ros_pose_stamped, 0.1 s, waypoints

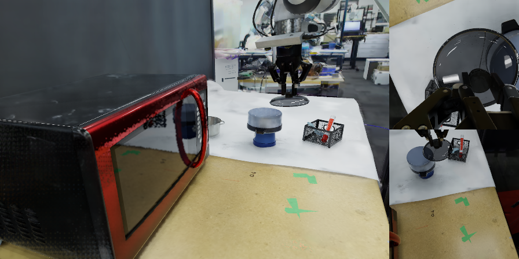R 613 -249 208, -9 1 -100, 99 -7 -9, 31. Camera 316 577 394, 61 -71 -35, -77 -64 -4
pose: {position: {x: 0.6125, y: -0.2489, z: 0.2079}, orientation: {x: -0.729, y: -0.683, z: 0.030, w: 0.031}}
gripper: {position: 0.0313}

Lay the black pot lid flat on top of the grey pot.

pose: {position: {x: 0.6608, y: -0.2679, z: 0.2018}, orientation: {x: -0.733, y: -0.679, z: 0.017, w: 0.021}}
gripper: {position: 0.0000}
